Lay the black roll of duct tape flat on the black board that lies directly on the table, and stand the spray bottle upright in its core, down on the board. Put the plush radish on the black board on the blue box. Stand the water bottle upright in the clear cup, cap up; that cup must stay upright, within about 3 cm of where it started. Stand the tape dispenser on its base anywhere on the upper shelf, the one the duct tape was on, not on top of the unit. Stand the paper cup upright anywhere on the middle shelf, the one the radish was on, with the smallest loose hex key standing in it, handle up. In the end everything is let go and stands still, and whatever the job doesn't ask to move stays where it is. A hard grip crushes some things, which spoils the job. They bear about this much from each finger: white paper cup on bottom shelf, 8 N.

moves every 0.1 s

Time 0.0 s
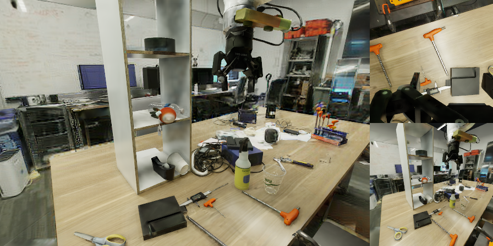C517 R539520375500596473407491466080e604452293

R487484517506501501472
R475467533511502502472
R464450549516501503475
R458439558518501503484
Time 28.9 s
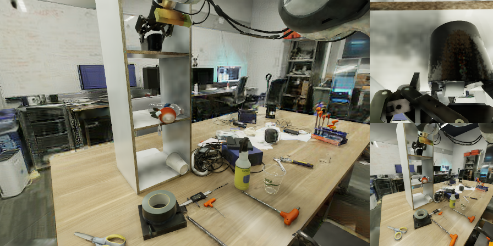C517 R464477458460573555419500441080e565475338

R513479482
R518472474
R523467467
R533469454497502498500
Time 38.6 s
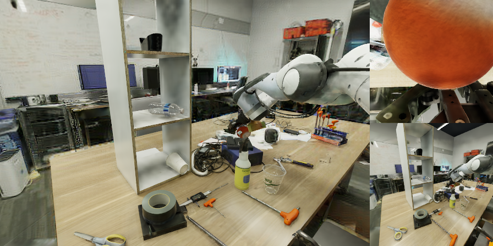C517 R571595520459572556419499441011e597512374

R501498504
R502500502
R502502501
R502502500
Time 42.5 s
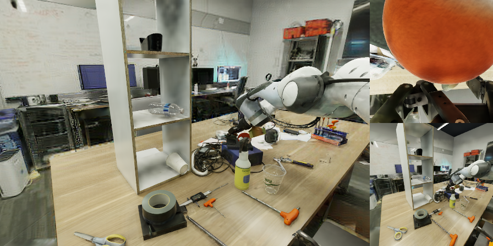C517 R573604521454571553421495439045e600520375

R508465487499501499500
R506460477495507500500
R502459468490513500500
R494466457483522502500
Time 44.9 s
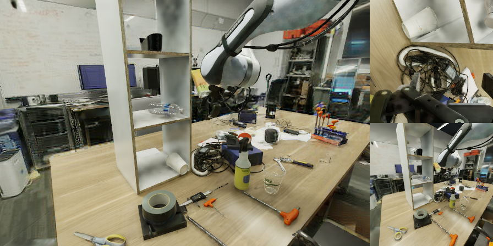C517 R520551445471584545485449585080e583457318

R448483489501528521500
R446484495503527521500
R445486499505527520500
R447488502506525518500
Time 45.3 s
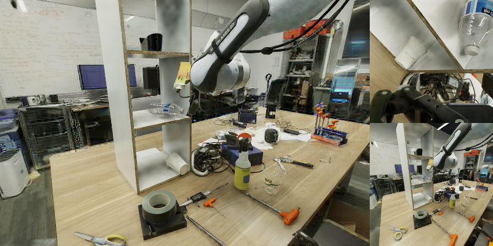C517 R503546442468577555517448584080e579458316

R449488505507523516500
R464491507506516511500
R479494508505510507500
R492496508504505504500
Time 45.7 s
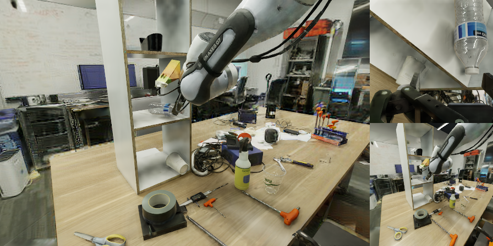C517 R493544442469572562534448578080e571460314

R499496507503503502500
R501496504502502502500
R499496502502502502500
R498498500
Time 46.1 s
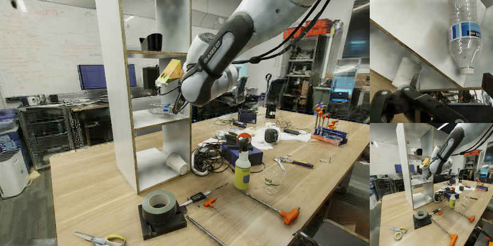C517 R493543444469571564536447576080e570460314

R498500499
R498501499
hold
hold
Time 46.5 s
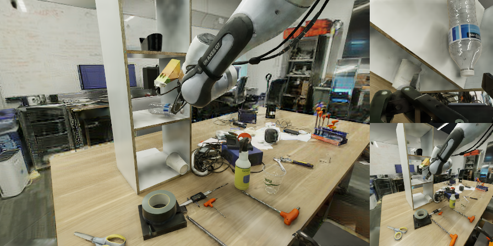C517 R492543443469570565537446576080e569461314

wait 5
R499500502
R497501505499500499500
R492501513499501498500
R487502522498502497500
R480503534497504496500
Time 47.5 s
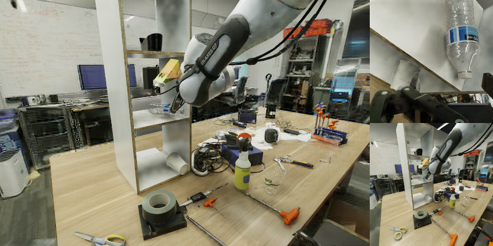C517 R491543446471570565538446575080e567462315

R474505543496504495500e457531520
R469506550496504493500e451539525
R465507553496504493500
R465511551497504493500
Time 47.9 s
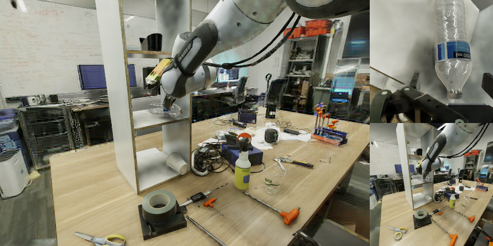C517 R484542458478573564539447575080e557470320

R468514550497503494500
R478519543497502495500
R485523536497501497500
R493527529497500499500
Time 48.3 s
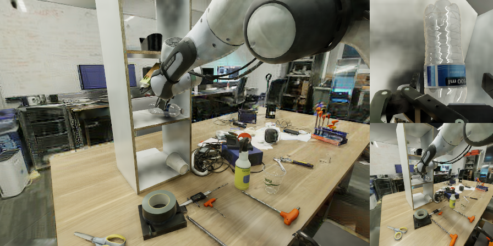C517 R479546469484574565539444573080e549481328

R498529523497500500500
R499525517497499501500
R499521514497498501500
R497513509497498501500
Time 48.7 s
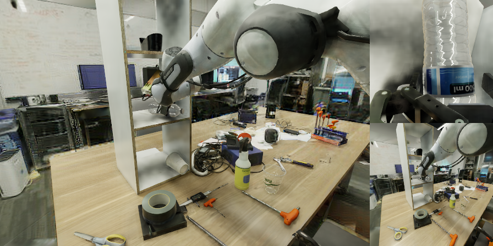C517 R481553473486575564539445573080e547485332

R495507507498498502500e497509508
R494504504498498502460
R495503503498498502460
R497503503498498501460
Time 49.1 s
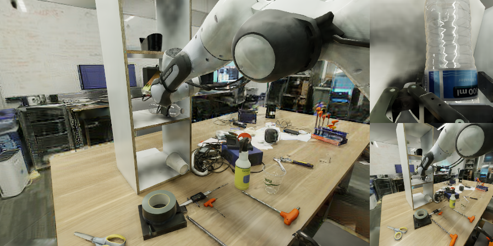C517 R480554474484575564540446574064e546487333

R498503503498498500460
R499503503498498500460
R499505502498499500460
R499504501498500500460
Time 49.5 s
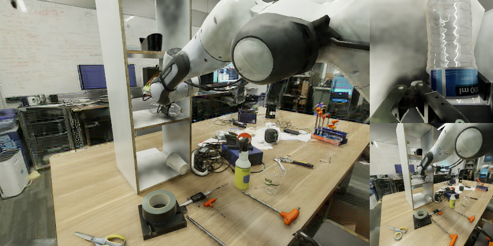C517 R480554475483575564539446574055e546487333

R499504499498500500460
R500504498
R500504498
R500504497
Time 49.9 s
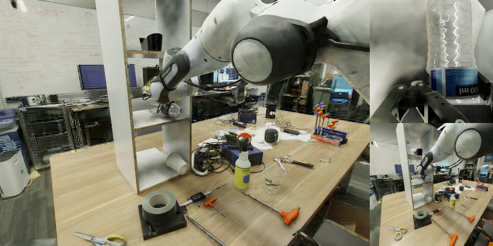C517 R479554475483576563539446575055e546488334

R500504497
R500504497
R500504497
R500503497
R500503497
R500503497
R500503497
R500503497
R500503497
R501503497
R501503497
R501503497
R501503497
R501503497
R502498496
R503493494
R508486483499497500490
R512481472498495500490
R520478455498490501490
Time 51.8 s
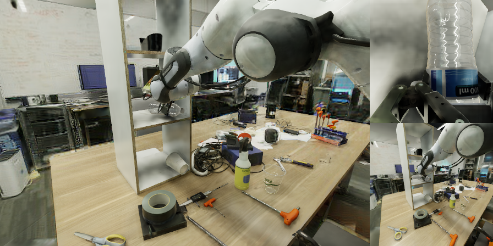C517 R480554473482577561536447577055e548485332

R525475441497486502490
R530473431497482503490
R534472424497480503490
R538472416497479504490
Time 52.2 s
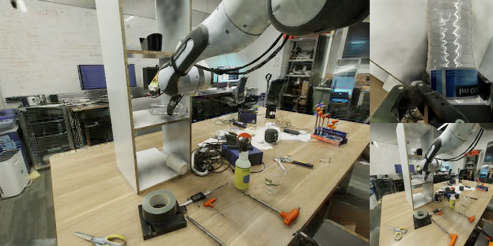C517 R485551460475579555525450583055e556473326

R540472410497478504490
R544474405496476503490
R548474403495475502490
R557478407495477498490
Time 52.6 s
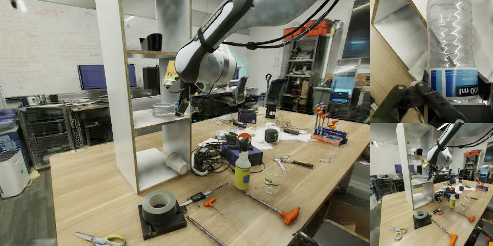C517 R495545434463583542502455590055e580458315

R564482410494479495490
R573488419494481489490
R579493427494483485490
R587499439496486478490
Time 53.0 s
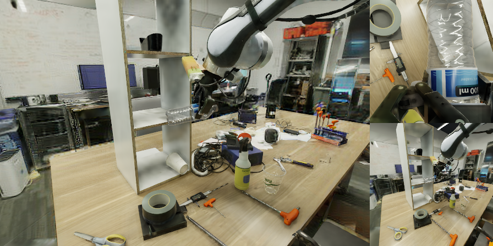C517 R514543412468591527478465591055e603452304

R592503449498488474490
R595508463501491470490
R595512473504493467490
R592517488507495465490
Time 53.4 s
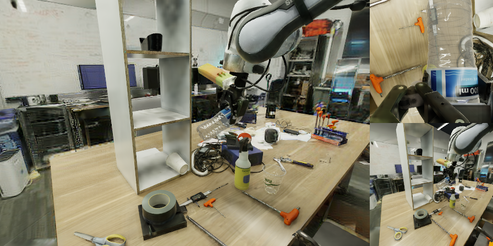C517 R538546401493597523458476588055e615453295

R588519498509496465490
R582522512512497465490
R578524523513498465490e478497499
R573527536515499464490e464496516
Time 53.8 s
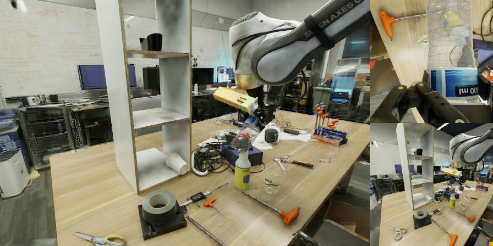C517 R567553403533588534445489583055e612453292

R568531547516500464490
R564534556517500464490
R560536562518500464490
R555539556516499469490
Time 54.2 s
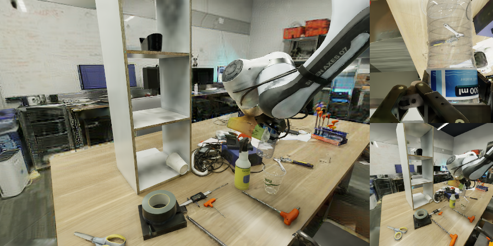C517 R589562416563562546442498582055e600452303

R549541550515498474490
R538541533510498484490
R531541518507498492490
R518527510504499498490
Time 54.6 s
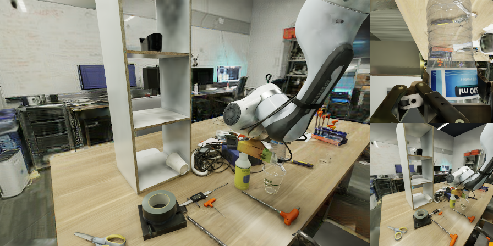C517 R601574424574545551442503581055e590456318

R509513508504499501490
R503503508503498502490
R500498508503498502490
R501498507503498502490
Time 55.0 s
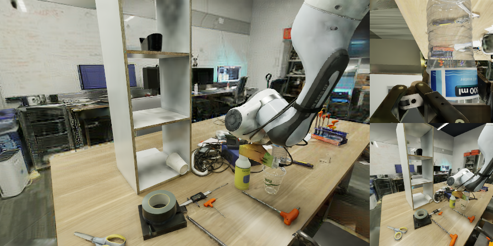C517 R603576424574543551442503581055e589457321

R501499506503498502490
R501500505502498502490
R499502503
R497502501
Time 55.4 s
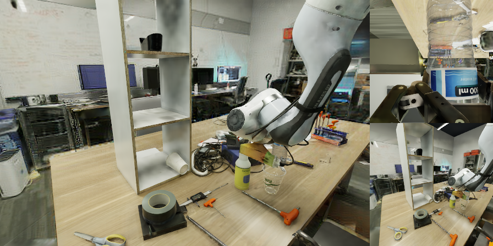C517 R604576426573543553441501581055e589457321

R497501499
R497501498
R499500498
hold
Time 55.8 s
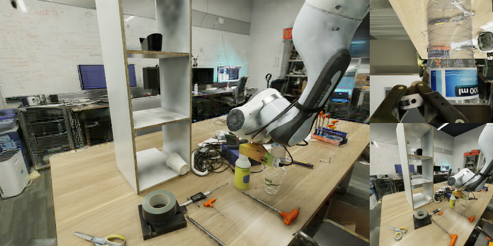C517 R603576426572543554441500580055e589457321

R501500498
R501500498
R501500498
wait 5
R502503503
R504508506
R504520506
R504532506
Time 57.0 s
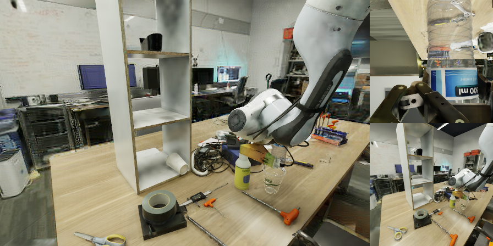C517 R603578426572544554440499580055e588457322

R503543505
R502549505
R501550507
R500549510
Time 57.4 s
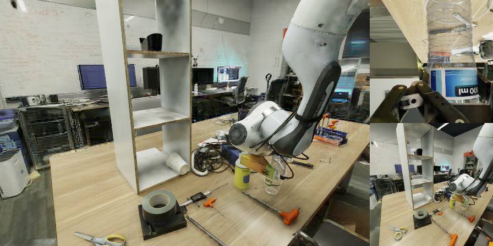C517 R604589424572544554440500580055e584461328

R499545511
R498541511
R498535511
R498529510
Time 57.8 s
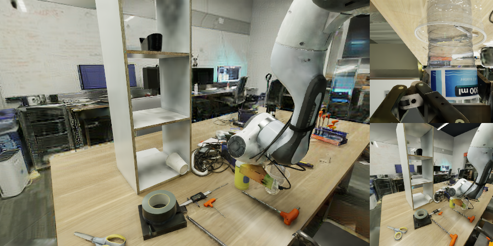C517 R605598425572544553441500580055e579466335

R497521509
R497515508
R497511508500500500525
R497509507500500500525
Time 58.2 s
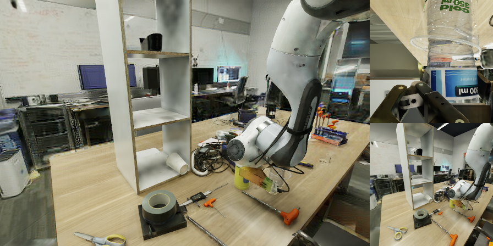C517 R604601426572544553441500580058e578468338

R497508507500500500525
R498508505500500500519
R498507504500500500510
R499505502
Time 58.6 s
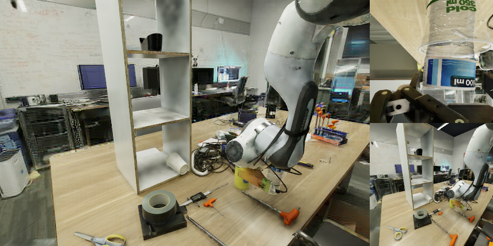C517 R604603427572544554440500580080e577469339

hold
hold
R501497499
R501497499
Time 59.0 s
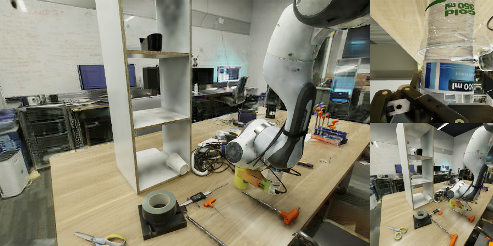C517 R604604427572544553441500580079e576470340

R500497499
R500497499
R500497499
R500497499
R500497499
R500497499
R500497499
R500498498
R501499498
R501500497
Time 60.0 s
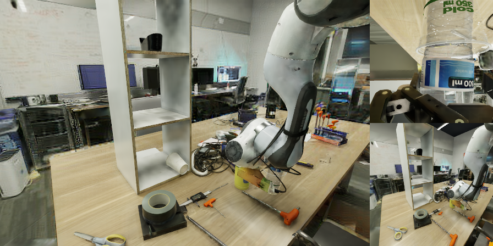C517 R604603428572544554441499580079e577470340

R501500497
R501500498
hold
hold
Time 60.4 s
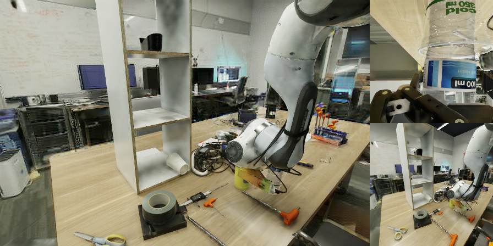C517 R604603427572544553441500580079e577469339

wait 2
R497498498
R493496496
R484490489
R477484482
R466484473498498498500
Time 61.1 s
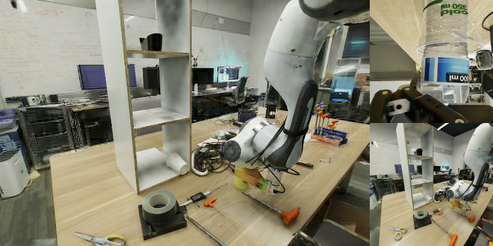C517 R599601425571544555439499579079e577468337

R458486467495495498500
R445499464489487495500
R437511463484479493500
R430516481480474491500
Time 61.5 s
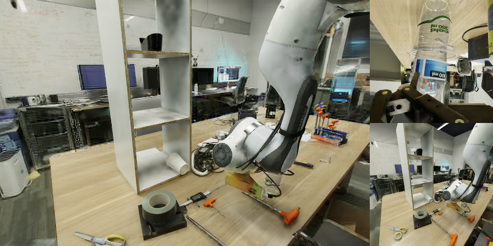C517 R584600417565547560430506571079e575465331

R424518500478472490500
R420516522478471489500
R416516536479471489500
R414519543480470488500
